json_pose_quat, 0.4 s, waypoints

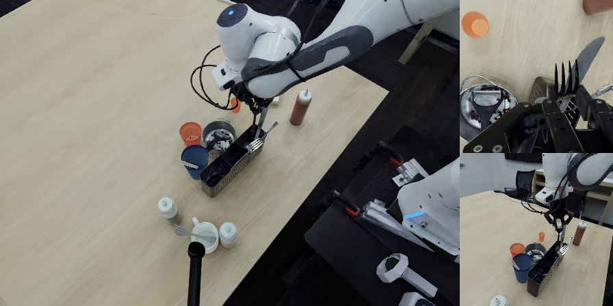R 539 162 177, -14 -18 -97, -91 -36 20, 27. Camera 211 593 921, 32 -32 -89, -69 -72 0
{"arm": {"position": [0.539, 0.162, 0.177], "rotation": [0.115, 0.824, -0.555, -0.010], "gripper": 0.027}}

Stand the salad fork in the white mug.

{"arm": {"position": [0.551, 0.146, 0.243], "rotation": [0.106, 0.834, -0.541, -0.012], "gripper": 0.000}}
